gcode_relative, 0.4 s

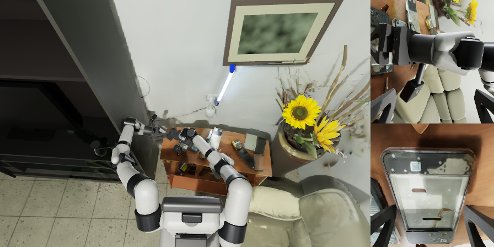R 531 39 13, 17 -10 -98, 47 88 -1, 77. L 496 156 169, -4 -95 -30, -24 -28 93, 88. Camera -126 7 1279, 53 2 -85, 2 -100 -2

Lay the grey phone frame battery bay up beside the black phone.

T1 G91 G1 X-2.6 Y-5.1 Z36.3 A0.0 B-0.1 C0.0 S76.8
T2 G91 G1 X0.0 Y0.0 Z0.0 A0.0 B0.0 C0.0 S89.7
